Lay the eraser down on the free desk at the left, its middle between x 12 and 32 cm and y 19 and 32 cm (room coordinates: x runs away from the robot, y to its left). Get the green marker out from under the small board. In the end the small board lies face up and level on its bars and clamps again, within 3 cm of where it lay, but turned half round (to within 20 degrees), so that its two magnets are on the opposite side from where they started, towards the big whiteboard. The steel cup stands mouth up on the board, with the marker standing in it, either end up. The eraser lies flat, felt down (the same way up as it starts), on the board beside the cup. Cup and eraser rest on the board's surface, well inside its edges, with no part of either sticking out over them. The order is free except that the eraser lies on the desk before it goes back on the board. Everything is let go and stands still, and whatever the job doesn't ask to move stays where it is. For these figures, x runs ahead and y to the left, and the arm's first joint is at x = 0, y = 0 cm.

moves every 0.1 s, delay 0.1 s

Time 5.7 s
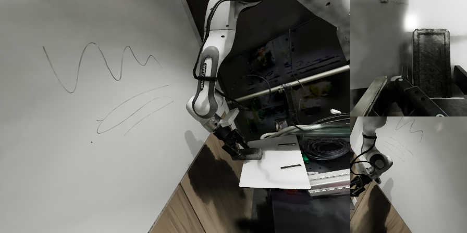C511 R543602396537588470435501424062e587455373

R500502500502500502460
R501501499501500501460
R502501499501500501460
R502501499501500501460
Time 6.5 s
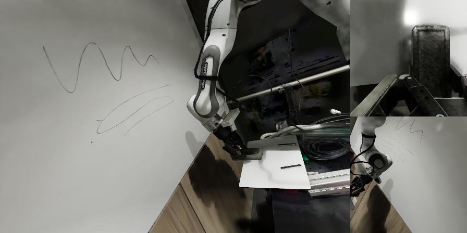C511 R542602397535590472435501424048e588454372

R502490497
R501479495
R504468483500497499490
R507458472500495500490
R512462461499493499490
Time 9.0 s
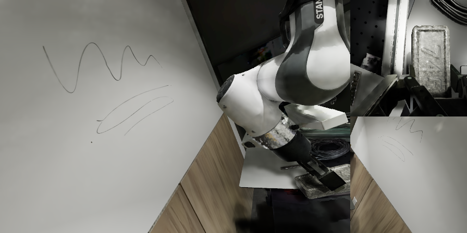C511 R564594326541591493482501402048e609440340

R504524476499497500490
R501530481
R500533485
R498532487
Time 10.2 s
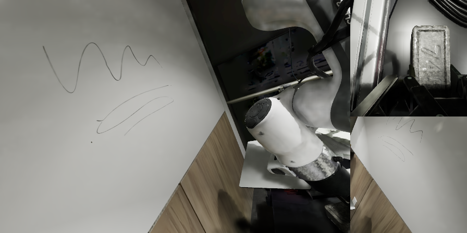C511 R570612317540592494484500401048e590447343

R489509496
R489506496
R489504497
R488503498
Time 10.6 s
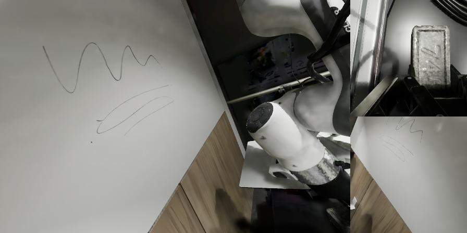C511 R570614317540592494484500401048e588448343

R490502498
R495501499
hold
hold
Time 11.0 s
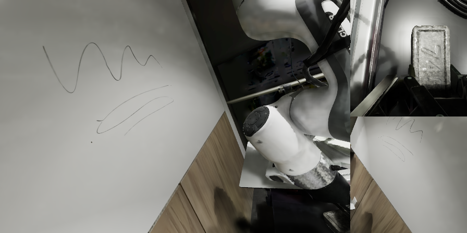C511 R567615316540592494485500401048e586450343

hold
hold
hold
hold
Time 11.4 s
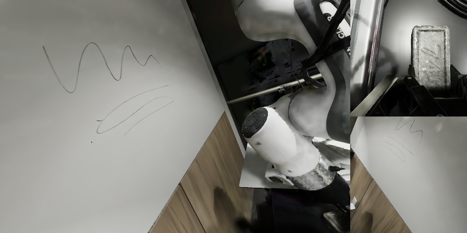C511 R567615316540591494485500401048e585450343

hold
R501499501500499500518
R500499501500499500518
R500499501500500500518
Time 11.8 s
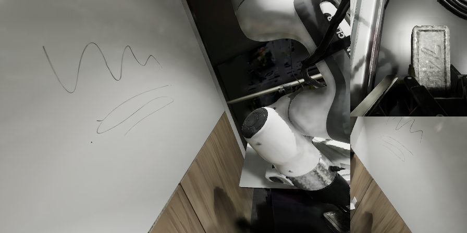C511 R567615316541591494485500401051e585450343

R500499500500500501513
hold
hold
hold
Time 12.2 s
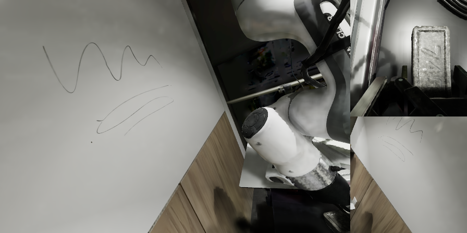C511 R567615316541591494486500401066e586449343

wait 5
R498489502
R497479503
R492464509502502501500
R489452516503503502500
R484456528508507506500
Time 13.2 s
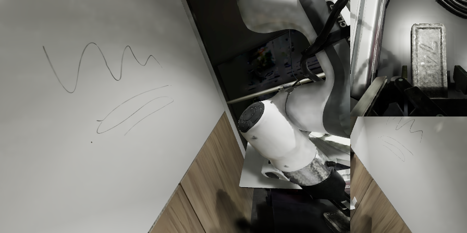C511 R564610317539592495484501401066e591447342

R482463537512510509500
R483473542515514511500
R484479545517515511500
R483485542518515509500
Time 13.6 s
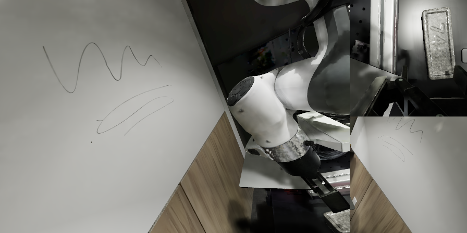C511 R556598327528596504472512405066e605441340

R482488538518514507500
R482493528519512501464
R483497521519511495464
R482499513520510489466
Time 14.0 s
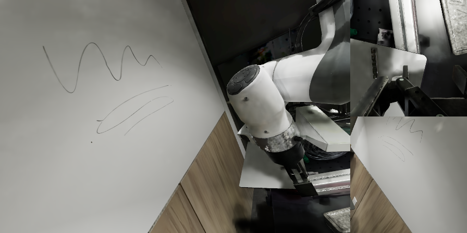C511 R553595336523596518461526412059e608440340

R480504505520509485475
R479509498519509483484
R479513495519508482494
R482517496520507481500
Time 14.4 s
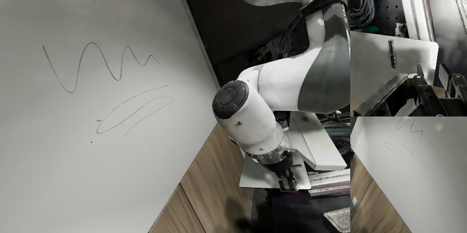C511 R549592339535587535457548423029e599443341

R485519498521506481500
R489523499522505481500
R493525500523503481500
R495526500522502482500
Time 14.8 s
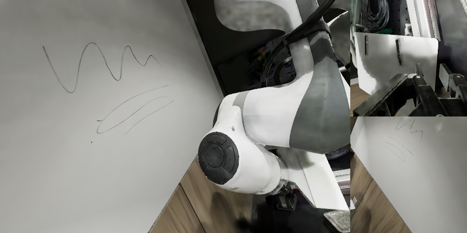C511 R546594338549571550463569438030e582453339

R496526500519501484500
R497524501517501486500
R497521502516501487500
R497518502515501488500
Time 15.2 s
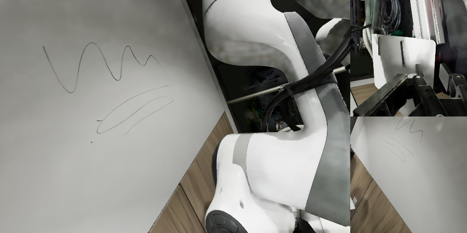C511 R547599338559552562474585454030e567467334

R498518502515501488500
R498516502512501490500
R498514502508501492500
R498511502505501494500
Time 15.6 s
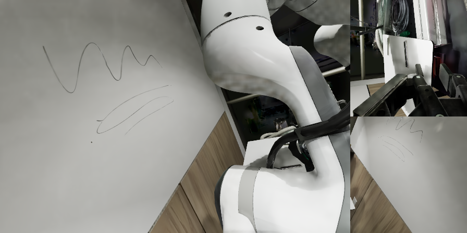C511 R547601337562541567480591464030e562475330

R498508503503501496500
R498506504502501496500
R499505504502501497500
R500506503501500497500
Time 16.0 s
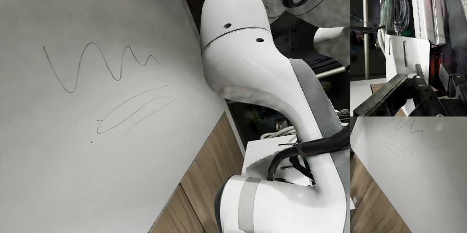C511 R546602337563537568482592466030e560478329

R500506502
R500504501
hold
hold
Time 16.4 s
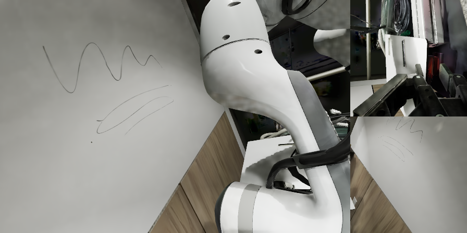C511 R546604338564535568483593467030e558481328

R500497500
R500497500
R500498500
R501498500
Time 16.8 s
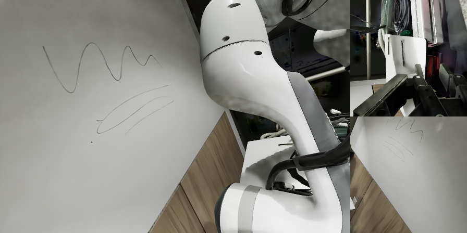C511 R546604338564535568484593467030e558481328

R500498500
R500498501
R500498501
R501498501
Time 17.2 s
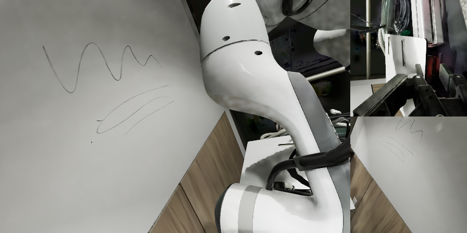C511 R546604338564535568484593467030e558481328

R501498501
R501499501
R502499501
R502500501
R503500501
R502500500
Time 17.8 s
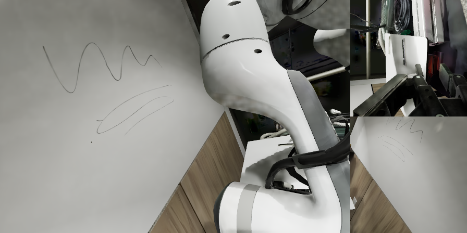C511 R546603338564535568484593467030e558481328

hold
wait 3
R505503504502500499500
R510505509503500498500
R509505509504500498500
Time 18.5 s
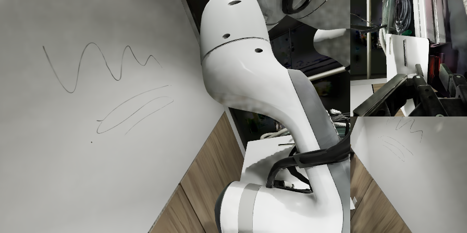C511 R547603339564535569485593467030e559481328

R509505510504500498500
R508505509503500499500
R508506509
R507506509503500500500
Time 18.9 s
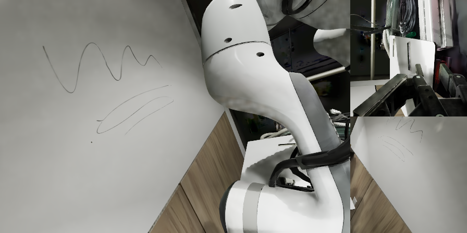C511 R550603342565531569487594469030e559481328

R506506508
R505506508
R505506507502500501500
R504506505
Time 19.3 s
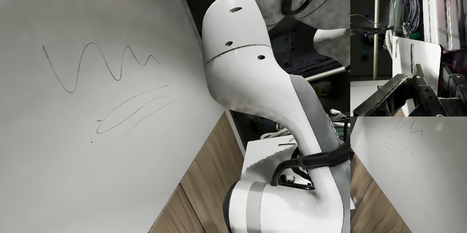C511 R552603344565529570489595471030e558481329

R502506503
R500507502
R499507501
R499507501
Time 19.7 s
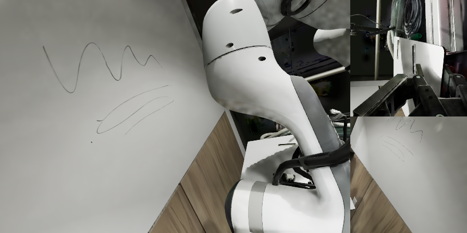C511 R553603345565528570490595472030e558481329

R499506500
R500505500
R500504500
R500503500
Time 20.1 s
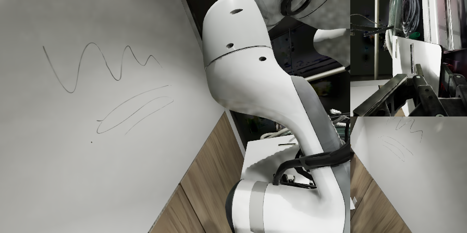C511 R553604345565529571488595472030e558481329

R500503500
R500502500
R500502500
hold
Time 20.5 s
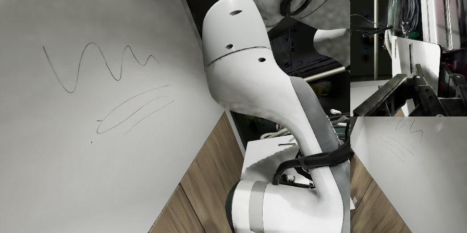C511 R553604346565529570487595472030e558481329

hold
R500500498
R499500498
R499500498
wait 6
R500500500500500500470
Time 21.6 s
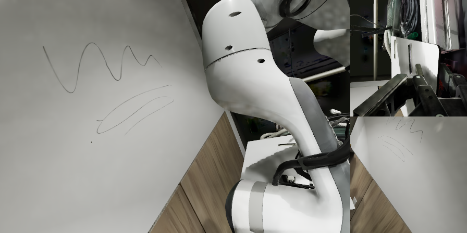C511 R553605345565529570487595472030e558481329

R500500500500500500470
R500499500501500500472
R500499500501500500481
R500500500500500499488
